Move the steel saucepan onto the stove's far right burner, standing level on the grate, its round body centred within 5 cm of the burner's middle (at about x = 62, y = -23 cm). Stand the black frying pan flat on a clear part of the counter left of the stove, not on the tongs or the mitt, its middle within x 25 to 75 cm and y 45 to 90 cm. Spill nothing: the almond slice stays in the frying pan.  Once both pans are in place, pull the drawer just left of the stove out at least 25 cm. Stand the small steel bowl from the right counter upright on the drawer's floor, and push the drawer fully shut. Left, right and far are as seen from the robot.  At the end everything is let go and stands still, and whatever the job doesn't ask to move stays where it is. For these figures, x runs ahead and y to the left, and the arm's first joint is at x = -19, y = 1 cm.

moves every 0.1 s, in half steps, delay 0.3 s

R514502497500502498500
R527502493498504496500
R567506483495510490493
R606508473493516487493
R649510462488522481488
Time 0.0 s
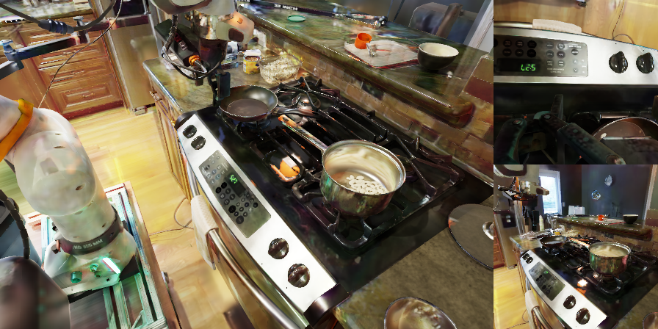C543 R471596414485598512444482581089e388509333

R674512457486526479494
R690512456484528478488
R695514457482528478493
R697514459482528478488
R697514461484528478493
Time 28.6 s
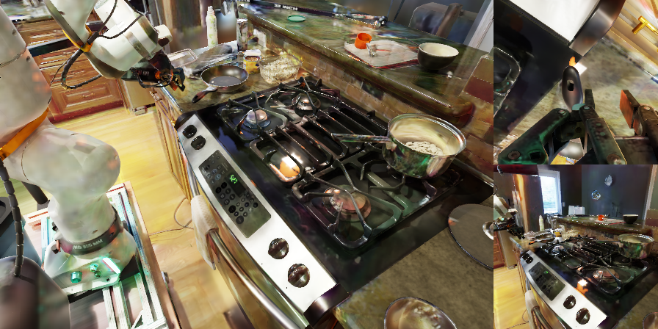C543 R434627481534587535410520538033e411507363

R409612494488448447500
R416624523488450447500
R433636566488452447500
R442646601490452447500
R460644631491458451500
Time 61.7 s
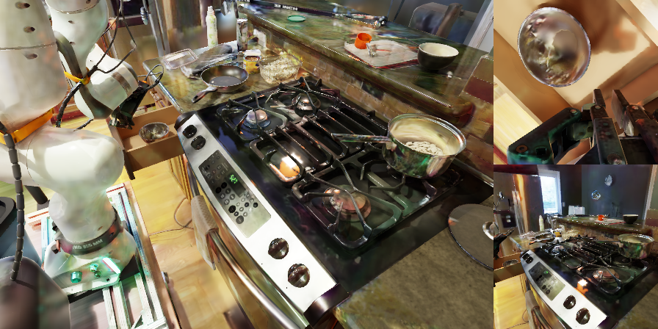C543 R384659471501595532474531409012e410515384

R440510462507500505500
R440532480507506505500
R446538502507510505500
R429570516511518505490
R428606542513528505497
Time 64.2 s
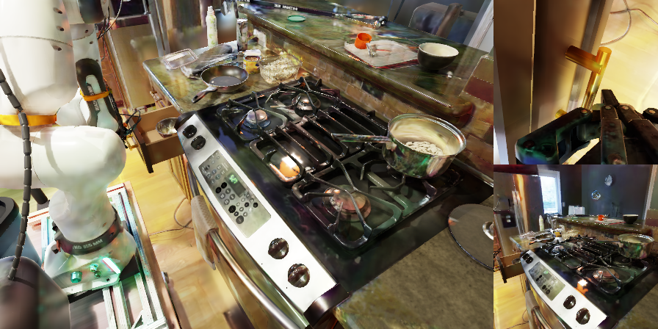C543 R375689479523584549437551441000e399534409

R633500580501532476500
R622500573502528478500
R612500567500524480500
R599500558498518482500
R588500551497514486500
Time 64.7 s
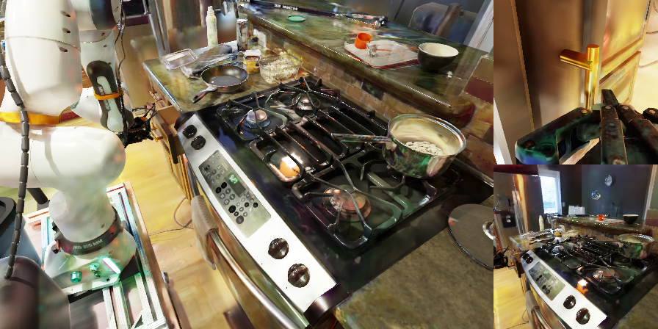C543 R397689493541579545432560458000e403539413

R575500542495508488500
R564500535495506490500
R549500525495504490500
R538500520495502492500
R526500513493502493500
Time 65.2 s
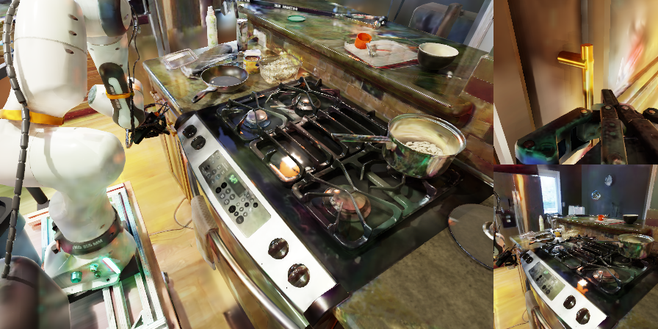C543 R412689502549576543432564465000e407543416

R519500508493500495500
R515500506493500495500
R513500507493502495500
R513500507493502495500
R513500507495502494500
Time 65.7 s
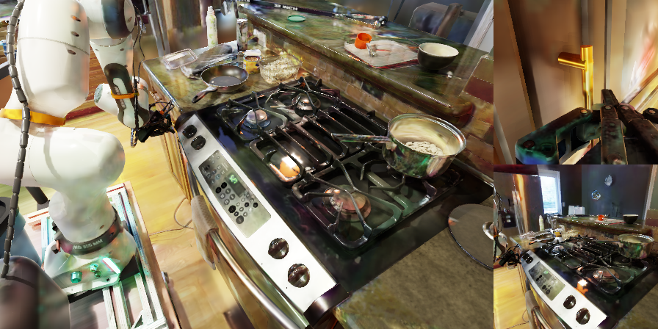C543 R416689504550575542432565466000e408544416

R513500505495500494500
R511500505
R508498503
R506498503
R506496501
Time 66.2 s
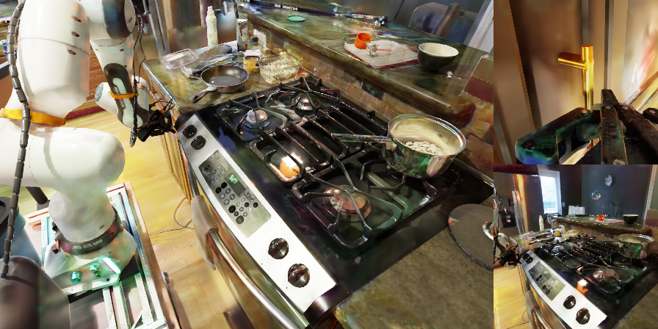C543 R416689504551576541432565465000e408544417

R504494502
R504494502
R504494502
R504494502
R504494502
R504494502
R504494502
R489490493
R474488485
R439474460502500500523
R405460436502500502523
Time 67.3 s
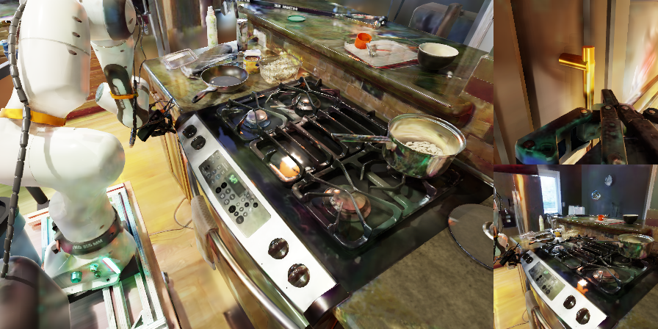C543 R417689504552576540433565464000e408545417

R386442416500500504540
R383430402501500506540
R403442404499500506540
R428458411499500506540
R454480426499502508540
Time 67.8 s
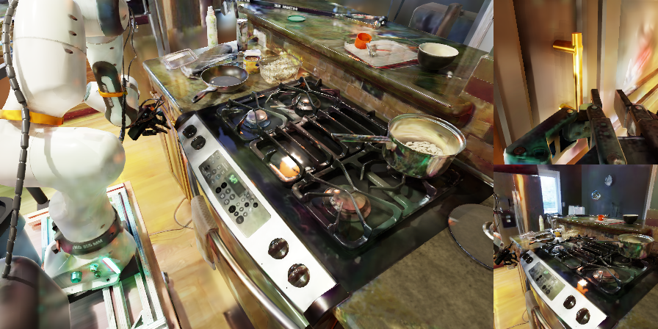C543 R409684502554573541435568464026e405541415

R468500441497502508539
R475510450497502510529
R473514457497502510520
R472516461497500510510
R472514461499500510500
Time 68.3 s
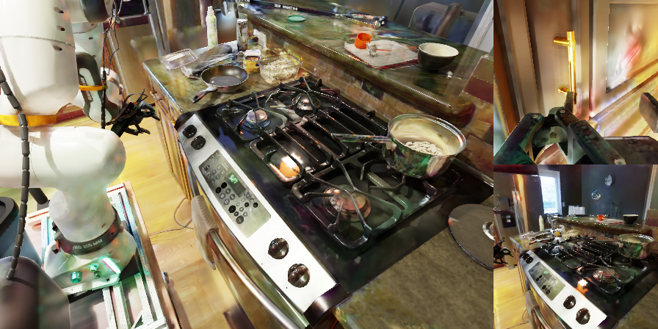C543 R401675495555572541436569465073e401533408

R472512467499500510500
R477508476499500508500
R485502490
R494500499
R498498504
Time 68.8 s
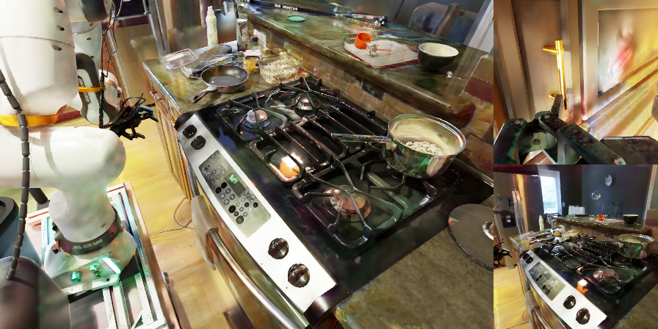C543 R399677490554574540434567465088e401533408

R500500504
R500502504
R502504502
R502504504
R502504504
